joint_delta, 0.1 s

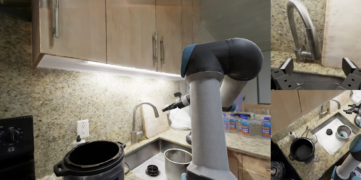R joints -247 -70 101 -147 -30 -60, 562 -443 441, 89 13 -44, 15 -99 0, 85. Camera 40 396 599, 72 -70 0, -70 -72 -2

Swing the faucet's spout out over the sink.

done
